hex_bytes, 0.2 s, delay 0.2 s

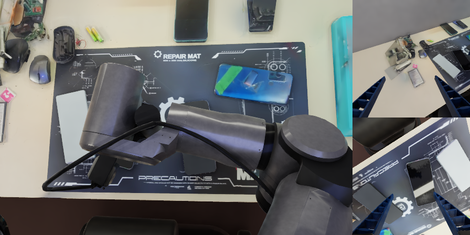R -179 774 108, -12 99 -1, -88 -10 46, 89. L -605 603 110, 33 59 73, 91 1 -42, 101. Camera 852, -11 98 19, 99 12 0

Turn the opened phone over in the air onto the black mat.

8168428298437E07AD1F1800800800800800800000
